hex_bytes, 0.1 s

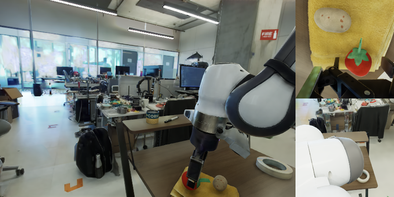R 160 311 396, -10 99 6, -51 0 -86, 81. Camera 371, 1 17 98, 100 -5 0

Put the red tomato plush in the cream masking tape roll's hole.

80180280680080080018C
